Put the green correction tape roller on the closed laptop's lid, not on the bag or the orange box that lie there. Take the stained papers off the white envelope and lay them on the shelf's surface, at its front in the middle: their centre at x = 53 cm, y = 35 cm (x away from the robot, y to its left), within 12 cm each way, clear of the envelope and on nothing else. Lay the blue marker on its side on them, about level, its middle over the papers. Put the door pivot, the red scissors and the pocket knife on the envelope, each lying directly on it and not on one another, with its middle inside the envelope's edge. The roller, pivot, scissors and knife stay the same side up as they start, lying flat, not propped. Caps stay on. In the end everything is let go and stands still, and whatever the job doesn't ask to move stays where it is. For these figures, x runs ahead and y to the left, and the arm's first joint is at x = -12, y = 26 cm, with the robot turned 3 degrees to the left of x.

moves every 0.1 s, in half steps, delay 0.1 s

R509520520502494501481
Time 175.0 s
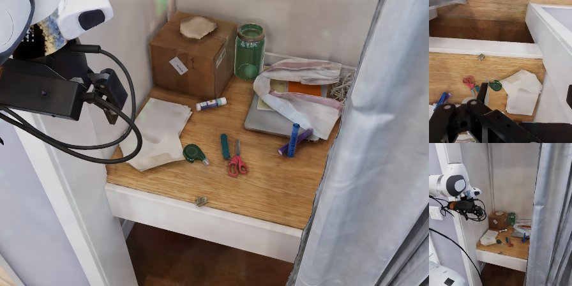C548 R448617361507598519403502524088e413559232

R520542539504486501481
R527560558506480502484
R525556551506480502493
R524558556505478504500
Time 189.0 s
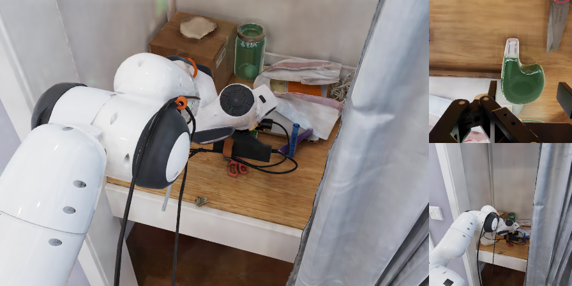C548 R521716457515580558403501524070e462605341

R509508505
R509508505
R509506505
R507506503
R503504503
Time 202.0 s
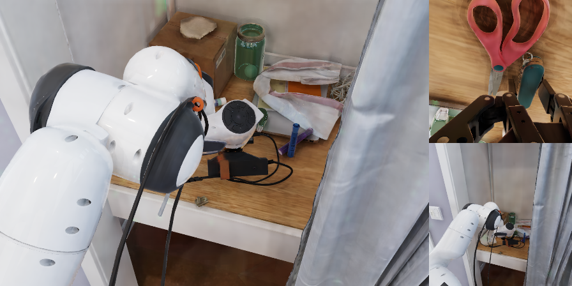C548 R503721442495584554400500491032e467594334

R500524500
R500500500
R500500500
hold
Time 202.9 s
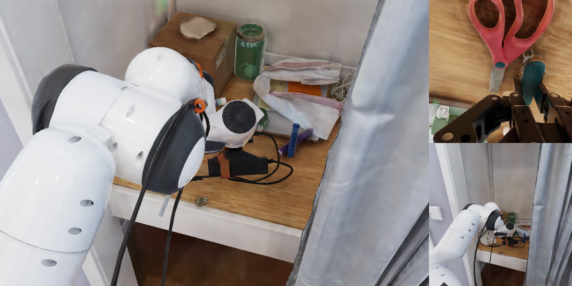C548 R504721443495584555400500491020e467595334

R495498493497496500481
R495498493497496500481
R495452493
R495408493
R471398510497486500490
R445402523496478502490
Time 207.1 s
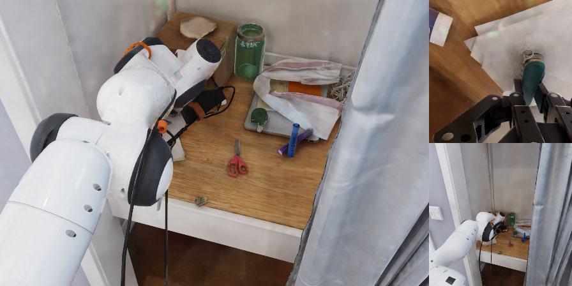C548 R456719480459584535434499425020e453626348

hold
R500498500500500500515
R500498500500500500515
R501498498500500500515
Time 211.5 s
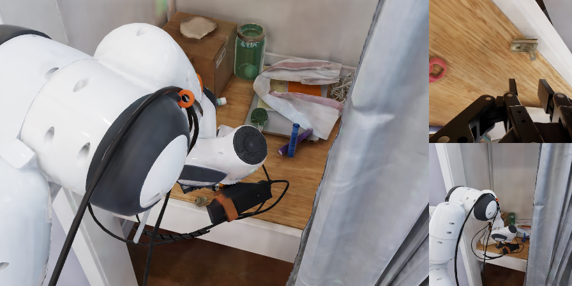C548 R486710400471586541415496447030e465567310

R508494455502502491500
R506492461502502491500
R503492464502500491500
R502490468501500493500
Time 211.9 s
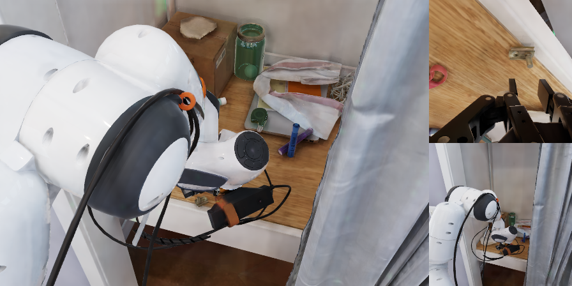C548 R487711397471586542415497448030e465567309

R501490473501500493500
R501490473501500493500
R501490473501500493500
R502490476
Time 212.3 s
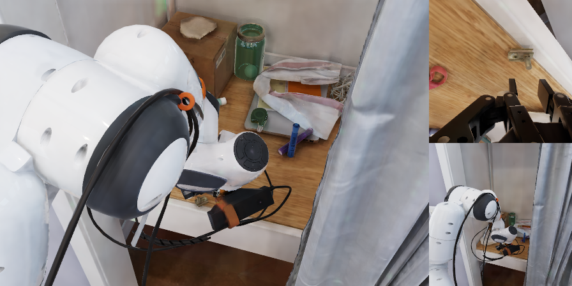C548 R487710396472587542415497448030e465566309

R499492482
R500494490
hold
hold
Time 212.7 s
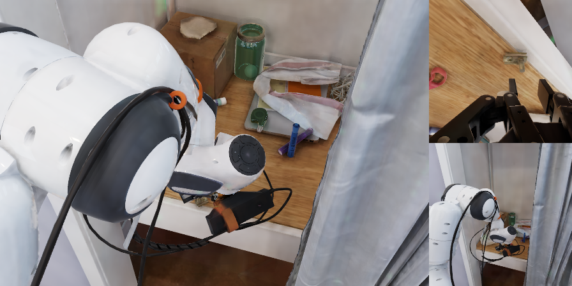C548 R487709393474587542415500448030e463564307

R501504506
R501504506
R501504506
R502504504
R502504504
R502504504
R502504504
R502504504
R502504504
R502504504
R502504504
R502502504
R502502504
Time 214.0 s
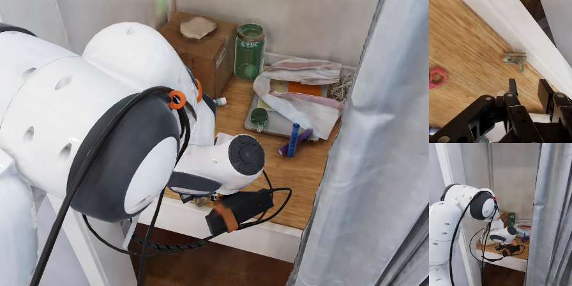C548 R487709393474587542415500448030e463564307

hold
hold
hold
hold
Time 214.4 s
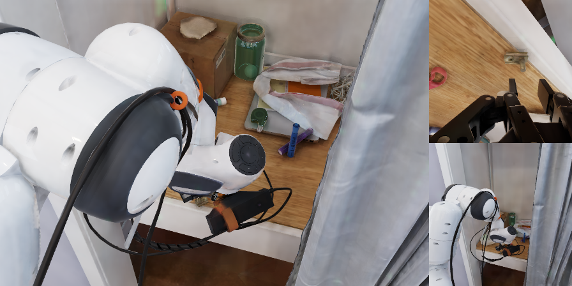C548 R487709394474587542415500448030e464565307

hold
R499514502
R496528505
R495536506
R494538508
R494534511
R497528510
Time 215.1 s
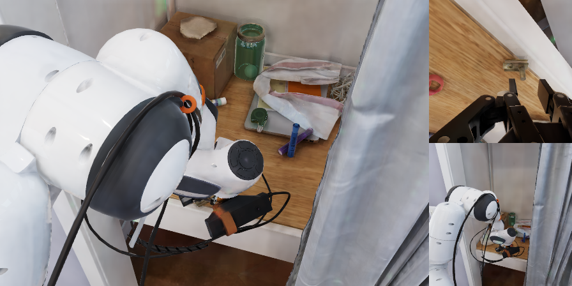C548 R486714394474587542415499448030e466567309

R497522510
R497520510
R498520509
R498516509
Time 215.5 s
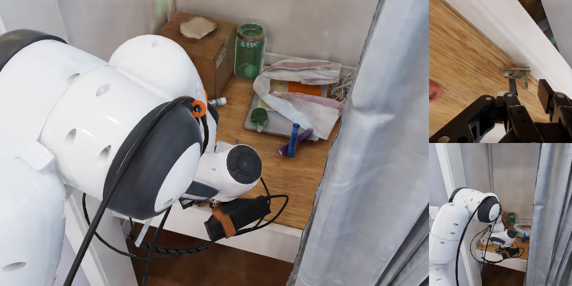C548 R486717395474587542415499448030e468569311

R498510506
R498506506
R499502504
hold
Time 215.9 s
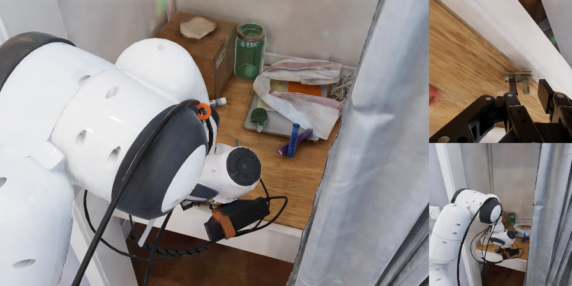C548 R486719395474587541415499448030e469571312

hold
hold
R499500502503500500470
R499500502503500500470
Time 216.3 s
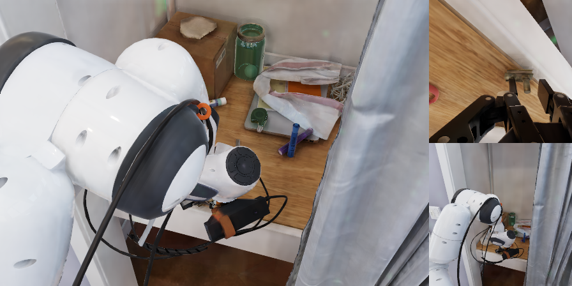C548 R486719396474587542415500448029e469571312

R500500500502500501473
R501500498500500500483
R501500498500500500492
R500500500500500500493
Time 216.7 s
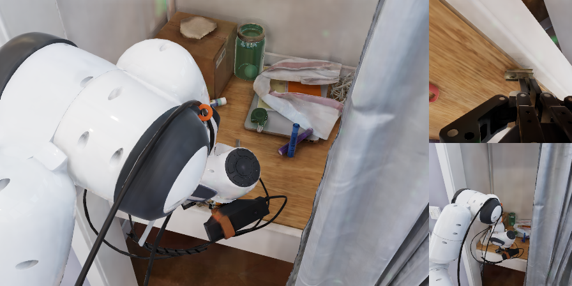C548 R486719396474587543415500448008e469571312

R498500499500500500493
hold
R502454494
R506410489
R491400514500496500493
R471404533499492502493
R451422545496488502493
R452452531495490503493
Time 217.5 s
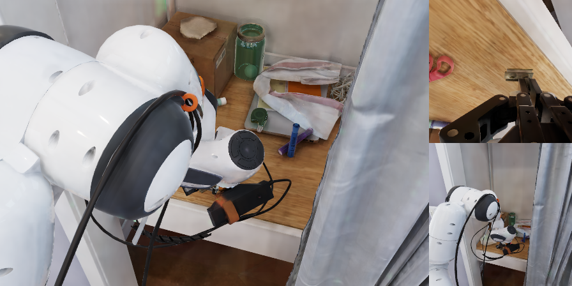C548 R487709401474586544416503446008e465567309

R450470542495490503493
R456480552493490505493
R454482566493488505493
R465488556495492503493
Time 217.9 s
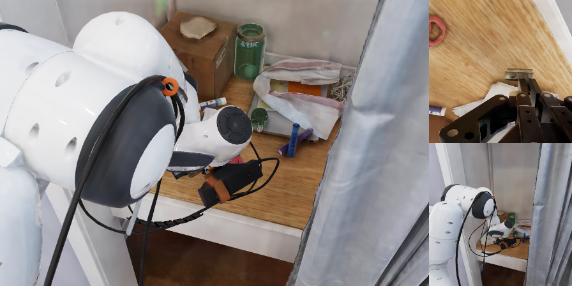C548 R480704408472586542420503441008e462566310

R462496562495492503493
R461502567495490503493
R457504576493488505493
R465504562493490505493
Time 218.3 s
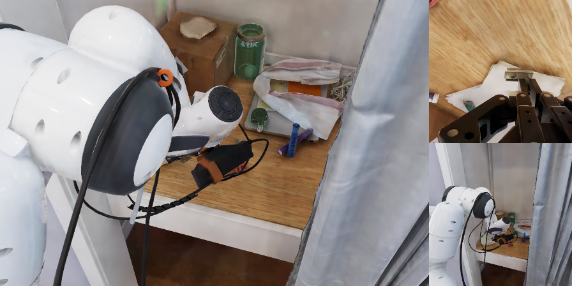C548 R474702418470586541423503436008e461568314

R464506566493490502493
R465508569493490502493
R459508580493488502493
R467508563493490502493
